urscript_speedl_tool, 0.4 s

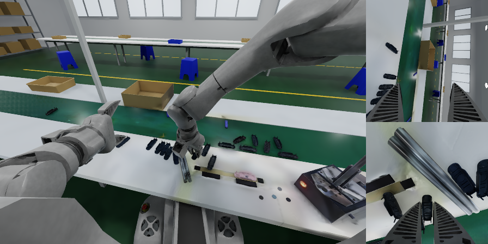R 61 554 494, 19 94 28, -82 -1 57, 28. L -223 299 424, 0 33 94, -3 -94 33, 119. Base. Camera 577, 0 59 81, 100 0 0

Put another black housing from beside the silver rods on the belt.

speedl(in_tool([-0.010, -0.004, -0.021, 0.01, -0.01, 0.00]), a=5) # right
rq_move(209) # right
speedl(in_tool([0.000, 0.000, 0.000, 0.00, 0.00, 0.00]), a=5) # left
rq_move(3) # left
set_base([0.000, 0.000, 0.000])
